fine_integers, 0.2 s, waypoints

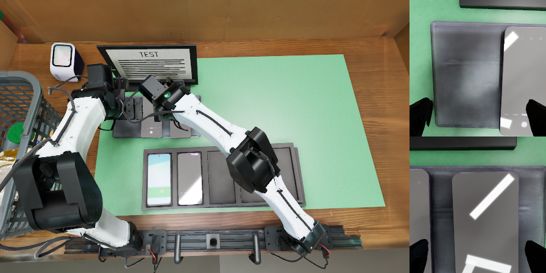R 417 119 53, 36 2 -93, -1 -100 -2, 94. L 408 285 83, 33 0 -94, 0 -100 -1, 94. Camera 66 32 791, 33 -1 -94, -3 -100 0
41658,11921,5261,-30708,185,-5724,9400,40821,28455,8343,-30923,82,-5242,9352

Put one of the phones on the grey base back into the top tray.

41166,11372,3376,-31075,107,-5318,9520,40828,28454,8345,-30914,60,-5254,9470
